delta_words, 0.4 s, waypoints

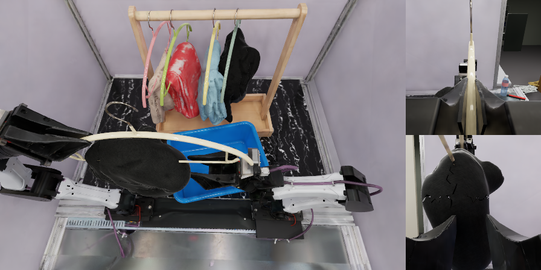R -30 518 212, -71 -70 5, 7 0 100, 39. L -225 347 197, 91 -41 -5, -5 0 -100, 11. Camera 972, -1 87 50, 100 1 0

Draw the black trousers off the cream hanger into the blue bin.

R left 11 up 3 near 2 ccw 1 L close 11
